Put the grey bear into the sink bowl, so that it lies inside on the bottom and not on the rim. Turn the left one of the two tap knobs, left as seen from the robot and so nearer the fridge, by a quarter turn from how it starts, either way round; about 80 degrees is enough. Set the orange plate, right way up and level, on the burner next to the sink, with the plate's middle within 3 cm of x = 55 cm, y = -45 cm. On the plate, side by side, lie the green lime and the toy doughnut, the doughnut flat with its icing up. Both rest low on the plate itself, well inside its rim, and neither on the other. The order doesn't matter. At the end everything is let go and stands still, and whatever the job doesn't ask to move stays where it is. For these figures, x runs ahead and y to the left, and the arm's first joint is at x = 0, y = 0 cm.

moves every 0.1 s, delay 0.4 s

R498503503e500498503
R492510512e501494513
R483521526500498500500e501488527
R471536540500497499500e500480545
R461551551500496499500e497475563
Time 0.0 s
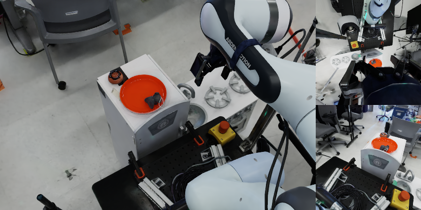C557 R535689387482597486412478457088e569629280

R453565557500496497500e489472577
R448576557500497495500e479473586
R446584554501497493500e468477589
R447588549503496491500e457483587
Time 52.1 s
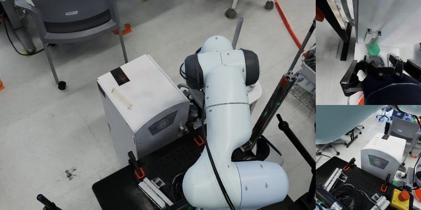C557 R534840454448585489441473576082e544687397

R496515497497495503500
R498513498497496502500
R499511499498497502500
R500509499498498501500
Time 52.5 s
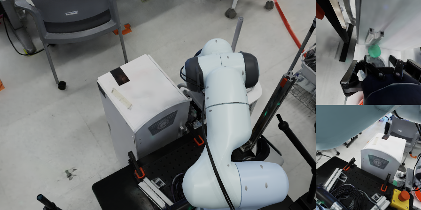C557 R532843452446583486438472573082e544690398

R501507499
R501507499
R501507499
R501507499
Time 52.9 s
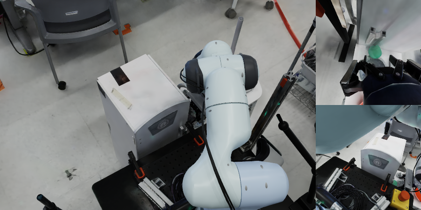C557 R531844452446582484436472572082e545692398

R501505499
R500503500
hold
R498499501
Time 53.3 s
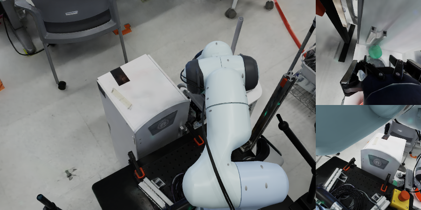C557 R531845452445582483435472571082e545693398

R499498500
hold
hold
hold
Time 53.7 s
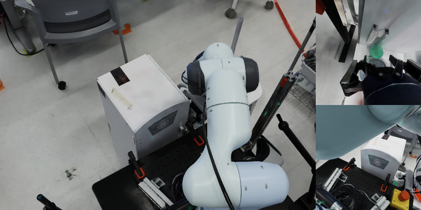C557 R531846452445581482436472571082e546695398

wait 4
R493510497
R485521495
R482526494
R482529496
R485529500
R488527504
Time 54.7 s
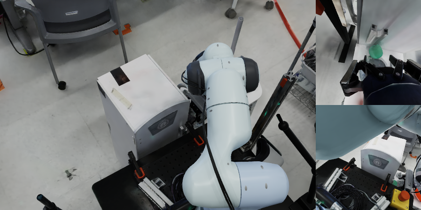C557 R530847452445581482436473572082e546696398

R489525505502502499500
R489525506502502499500
R492520507503502499500
R495515508503502499500
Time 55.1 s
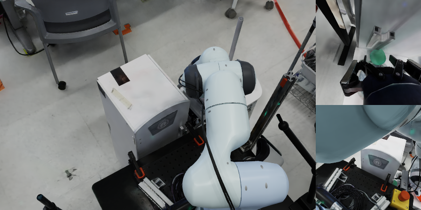C557 R525852448445581479435474571082e544700398

R497511509503502499460
R498508509503502499460
R499507509503502499462
R499507508502502499473
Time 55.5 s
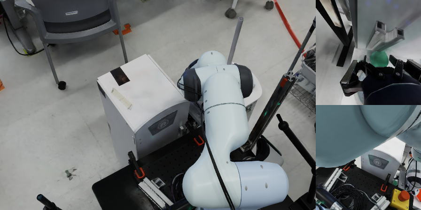C557 R523857447445581479435474571082e543704398

R498507506502502499483
R499507503501501499492
R499507501
R499506501
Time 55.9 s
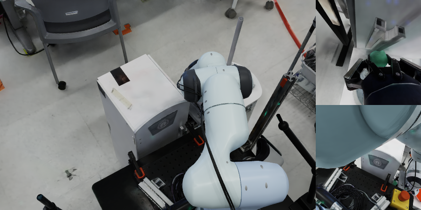C557 R522857448445581480435473571054e543705398

R499504501
R500503500
R500502500
R500502500
